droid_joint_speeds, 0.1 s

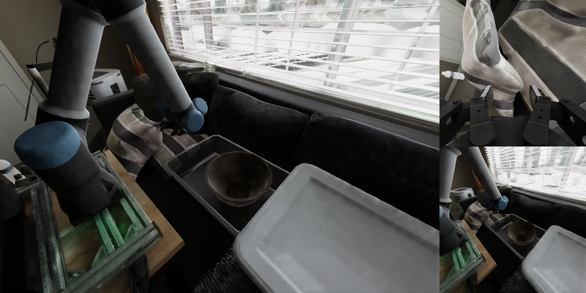R joints -190 -55 128 -130 -47 -71, 394 239 276, -28 74 -61, 62 -35 -70, 50. Camera 67 -539 782, 52 59 -62, 71 -70 -6

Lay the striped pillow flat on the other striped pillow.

[-0.02, -0.03, 0.02, 0.16, 0.24, -0.27, 0.41]
